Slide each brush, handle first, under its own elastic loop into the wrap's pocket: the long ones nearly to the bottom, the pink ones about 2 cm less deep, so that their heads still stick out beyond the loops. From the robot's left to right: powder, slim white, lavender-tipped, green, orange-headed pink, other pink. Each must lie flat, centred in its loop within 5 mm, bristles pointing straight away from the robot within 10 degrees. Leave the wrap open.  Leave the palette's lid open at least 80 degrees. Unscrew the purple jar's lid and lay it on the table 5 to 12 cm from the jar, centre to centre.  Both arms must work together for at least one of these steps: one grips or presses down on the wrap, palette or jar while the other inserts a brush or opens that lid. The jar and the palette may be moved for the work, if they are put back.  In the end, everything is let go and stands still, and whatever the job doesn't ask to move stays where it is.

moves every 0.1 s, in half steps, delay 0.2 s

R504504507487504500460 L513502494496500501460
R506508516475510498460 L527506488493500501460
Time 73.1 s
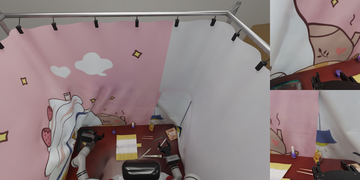C550 R559791351478526594597500523063e575741227 L424792370518558579597500478063e434752258

R510504531469512494470 L559512474487502503470
R514512520468510493488 L543510477490502503488e494496477
R519516523454514492500 L556512474487502503500e491496476
R524524532435522492500 L569520458478500508500
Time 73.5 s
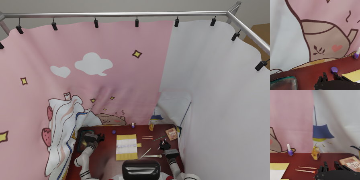C550 R560792355485543589599504515022e590740235 L431793367518563576597500478022e438753258

R514520538425524495500e515520751 L609522450472504508500
R509520526423530499500e465508738 L614522446472502508500
R499516514429534505500e438486709 L614518449474502506500e513502518
R497510505452544514500 L608520448472504508500e493500535
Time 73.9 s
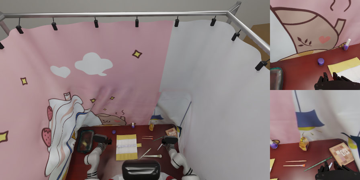C550 R568797361502576565600502494020e603742269 L448797358515575564598500478020e442753257

R510510499471562519500 L604520449473506512500
R512514490475566521500 L607518450475506511500
R516516484475566521500 L612518450472506508500e503490594
R519516482475566521500 L595514457478504508500e506484597
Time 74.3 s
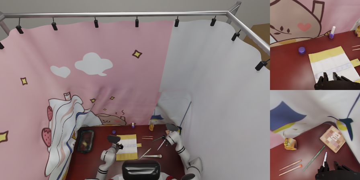C550 R571800362510594533589506455020e593740296 L471802347511587547597499478020e444754265

R520516480475566521500 L580510464482506510500
R520514483477564519500 L553508476487506506500
R518512485479560518500 L538502486493506501500
R515506490485540513500 L513502494e490488529
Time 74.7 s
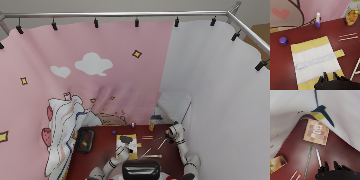C550 R575804358507599511555506416020e587738303 L489805338508594532597500477020e446751281

R510502494491524508500 L505502496e481488527
R504500499497512503500 L496500501
L498500501
hold
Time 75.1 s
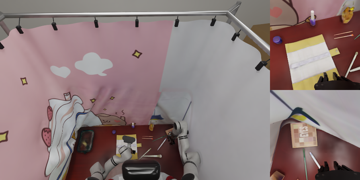C550 R578806355500600500530500405020e587736306 L492805337508595530597499475020e445749287

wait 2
L515508496503510500500
L529516491504522499500
L554528483506540495500e469490513
L570536478508552494500e461484522
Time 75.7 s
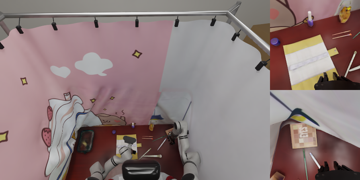C550 R578805356500600500529500404020e587736306 L494806337510595531595500470020e444748287

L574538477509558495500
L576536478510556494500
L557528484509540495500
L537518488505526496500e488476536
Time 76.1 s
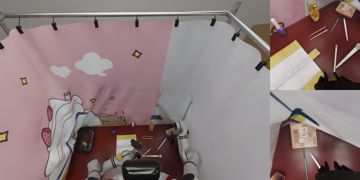C550 R578805356500600500529500404020e587736306 L509813332525592530577499436020e439746290

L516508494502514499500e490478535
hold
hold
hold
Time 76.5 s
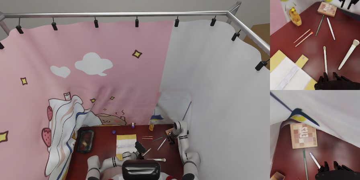C550 R578805356500600500529500404020e587736306 L515816330532591528565500424020e437744294

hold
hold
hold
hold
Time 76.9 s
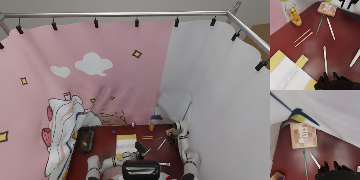C550 R578805356500600500529500404020e587736306 L515816330532591528565500424020e437744294

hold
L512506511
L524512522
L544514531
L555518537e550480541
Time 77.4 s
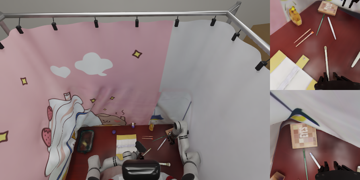C550 R578805356500600500529500404020e587736306 L516818332531591528565501424020e439743295

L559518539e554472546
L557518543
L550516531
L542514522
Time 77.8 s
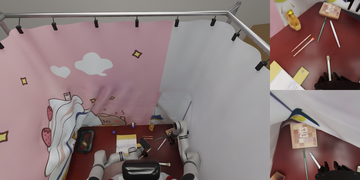C550 R578805356500600500529500404020e587736306 L525822340531591528565501424020e448740302

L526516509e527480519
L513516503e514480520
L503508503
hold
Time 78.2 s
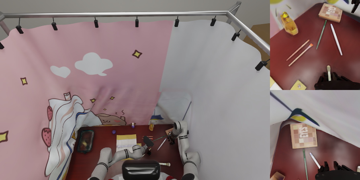C550 R578805356500600500529500404020e587736306 L532826344532591527565500424020e456737305

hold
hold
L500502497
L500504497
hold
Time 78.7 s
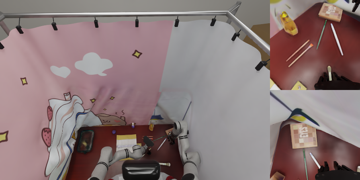C550 R578805356500600500529500404020e587736306 L532827345532591528565500424020e456736306

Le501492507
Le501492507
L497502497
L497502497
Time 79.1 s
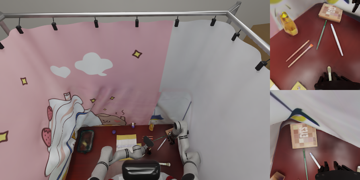C550 R578805356500600500529500404020e587736306 L532827345533590528565500424020e456735306

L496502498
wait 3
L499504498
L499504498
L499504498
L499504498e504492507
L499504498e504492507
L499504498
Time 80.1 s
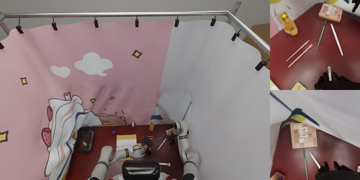C550 R578805356500600500529500404020e587736306 L532827345533590528565500424019e456735307

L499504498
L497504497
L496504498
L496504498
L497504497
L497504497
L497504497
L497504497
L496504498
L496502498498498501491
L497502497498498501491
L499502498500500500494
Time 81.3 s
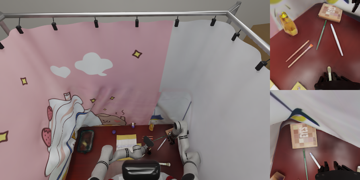C550 R578805356500600500529500404020e587736306 L532827345532590528565500424017e457734308

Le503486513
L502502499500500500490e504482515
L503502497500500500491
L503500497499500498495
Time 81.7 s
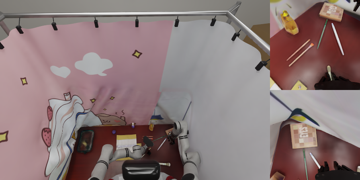C550 R578805356500600500529500404020e587736306 L532827345532591528565501424007e457733309

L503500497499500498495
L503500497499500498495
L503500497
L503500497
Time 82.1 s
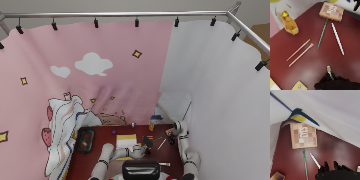C550 R578805356500600500529500404020e587736306 L532828345532591528565501424006e457732310

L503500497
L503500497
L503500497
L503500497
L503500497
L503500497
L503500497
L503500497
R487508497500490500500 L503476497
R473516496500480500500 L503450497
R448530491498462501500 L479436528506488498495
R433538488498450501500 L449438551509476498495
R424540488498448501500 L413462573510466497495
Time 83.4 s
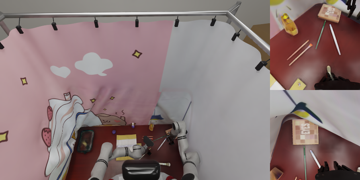C550 R575808355501600500540500408020e585736306 L531822344532591528567499425006e454730311

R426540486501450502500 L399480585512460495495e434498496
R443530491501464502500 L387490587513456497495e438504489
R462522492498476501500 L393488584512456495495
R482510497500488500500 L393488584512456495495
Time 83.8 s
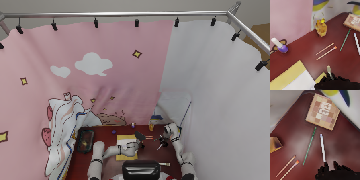C550 R561815353501600500570500428020e580739305 L513816357524588540584502445006e443729312

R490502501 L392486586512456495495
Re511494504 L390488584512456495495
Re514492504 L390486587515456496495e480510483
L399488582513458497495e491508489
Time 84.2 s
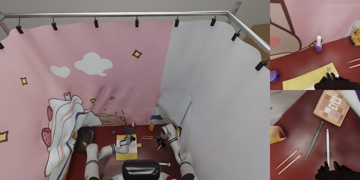C550 R558817352500600500575500434020e579739305 L490815373511584552597502475006e434730309

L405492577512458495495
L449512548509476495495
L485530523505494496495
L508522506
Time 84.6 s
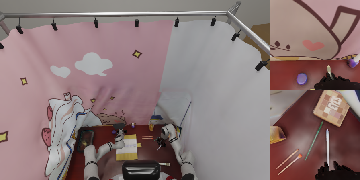C550 R558817352500600500575500434020e580738306 L468815388495580560600501506006e433732307

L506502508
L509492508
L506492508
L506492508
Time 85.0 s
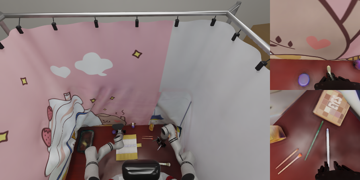C550 R558817352500600500575500434020e580738306 L467819389495580560600500507006e434733306

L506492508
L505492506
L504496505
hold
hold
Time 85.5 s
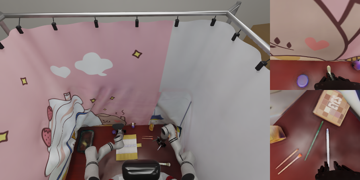C550 R558817352500600500575500434020e580738306 L468819390496580560600500507006e434733306

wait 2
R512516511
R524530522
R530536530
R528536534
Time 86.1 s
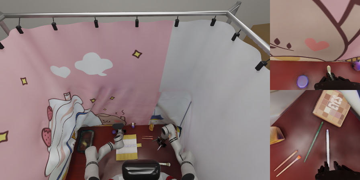C550 R560820353500600500575499434020e580738306 L468818390496579561600500507006e434733306

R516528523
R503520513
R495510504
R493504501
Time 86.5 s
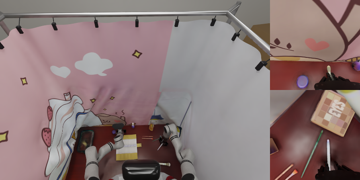C550 R565827358501600500575499434020e580736309 L468818390496579561600500507006e434733306

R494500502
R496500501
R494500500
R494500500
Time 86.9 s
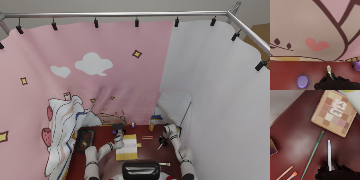C550 R565828358501600500575500434020e579736309 L468818390496579561600500507006e434733306

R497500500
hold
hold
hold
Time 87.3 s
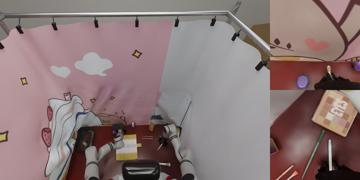C550 R564828358500600500575500434020e579736309 L468818390496579561600500507006e434733306

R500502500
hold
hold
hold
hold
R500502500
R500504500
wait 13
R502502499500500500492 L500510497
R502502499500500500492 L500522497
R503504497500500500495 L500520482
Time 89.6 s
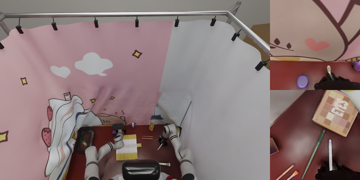C550 R564828358500600500575500434017e579736309 L468819390496579561600500507005e434733306

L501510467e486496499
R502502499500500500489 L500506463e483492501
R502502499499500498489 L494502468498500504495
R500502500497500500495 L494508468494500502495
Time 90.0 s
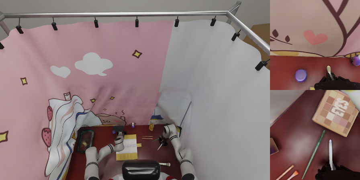C550 R564828358500600500575500434008e579736309 L469821386497579561600499507006e434734305

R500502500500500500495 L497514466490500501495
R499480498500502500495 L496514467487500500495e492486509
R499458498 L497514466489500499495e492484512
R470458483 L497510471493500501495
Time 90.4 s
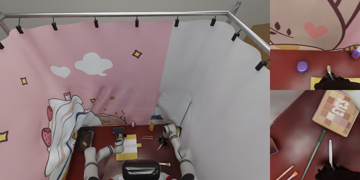C550 R564828358500600500575499434006e578736309 L469823379496582557600500507006e432734305

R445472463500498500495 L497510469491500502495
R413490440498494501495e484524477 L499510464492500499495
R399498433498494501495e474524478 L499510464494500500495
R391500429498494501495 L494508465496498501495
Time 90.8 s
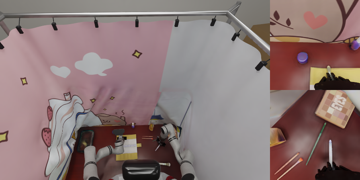C550 R556821353501600500575500434006e578738307 L470825373497586552600500506006e431732305

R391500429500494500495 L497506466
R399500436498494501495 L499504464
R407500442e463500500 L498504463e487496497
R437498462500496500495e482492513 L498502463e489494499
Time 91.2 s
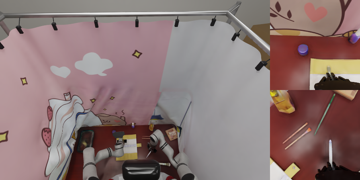C550 R535821340501600500577500437006e570743302 L470826366497587550600500507006e429733304

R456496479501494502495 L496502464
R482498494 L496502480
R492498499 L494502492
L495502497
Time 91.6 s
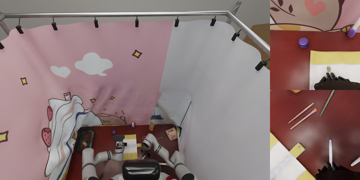C550 R523821332500600499579499438006e565743303 L471826360497587550600500507005e427733303

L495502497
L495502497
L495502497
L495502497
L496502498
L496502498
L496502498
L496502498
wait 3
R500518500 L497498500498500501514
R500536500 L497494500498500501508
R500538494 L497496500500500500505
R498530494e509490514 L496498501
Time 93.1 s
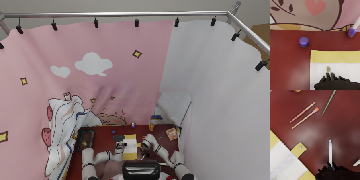C550 R523823333500600500579500438006e565742303 L471826359497587549600500506010e427733303

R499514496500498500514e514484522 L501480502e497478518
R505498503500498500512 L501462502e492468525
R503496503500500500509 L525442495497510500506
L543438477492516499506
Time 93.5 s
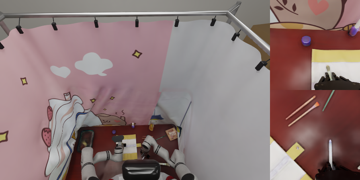C550 R522828332500600500579500439012e567741304 L469824358496587548600501508012e426731304

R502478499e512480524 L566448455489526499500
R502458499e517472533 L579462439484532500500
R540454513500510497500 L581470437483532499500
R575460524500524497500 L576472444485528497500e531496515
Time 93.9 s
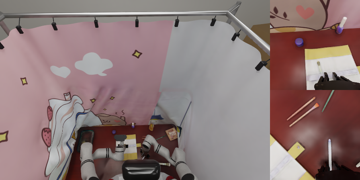C550 R522824332499600500579501438017e569740306 L477815350500591541600502494017e426724309

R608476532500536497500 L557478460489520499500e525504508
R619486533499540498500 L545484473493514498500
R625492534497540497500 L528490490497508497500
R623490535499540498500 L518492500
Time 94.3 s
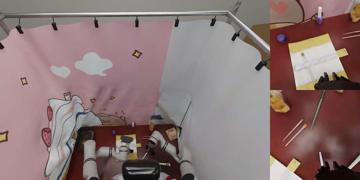C550 R536817338499600501566501425017e580736308 L487811339505595530598502478017e431723313

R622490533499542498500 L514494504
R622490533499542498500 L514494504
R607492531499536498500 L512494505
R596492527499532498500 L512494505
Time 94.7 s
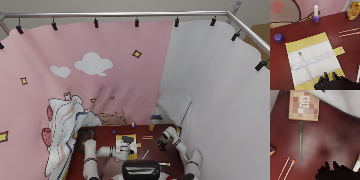C550 R561814345500600500541500409017e593734305 L489811338506596529597501476017e431723313

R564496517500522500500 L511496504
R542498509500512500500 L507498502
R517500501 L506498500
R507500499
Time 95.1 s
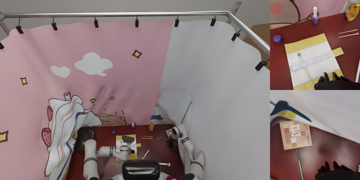C550 R577813351500600500523500403017e599730303 L490810339507595530597500476017e432723313

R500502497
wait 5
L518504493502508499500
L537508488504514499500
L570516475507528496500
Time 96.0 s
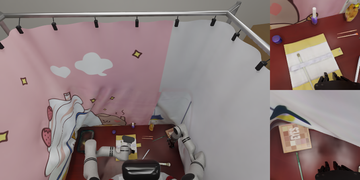C550 R578813351500600500521500402017e600730303 L491810339508595530597500474017e433723313

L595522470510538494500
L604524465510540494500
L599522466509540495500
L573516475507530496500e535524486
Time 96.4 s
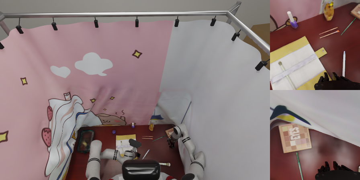C550 R578813351500600500521500402017e600730303 L506813334517593533589500454017e439726313

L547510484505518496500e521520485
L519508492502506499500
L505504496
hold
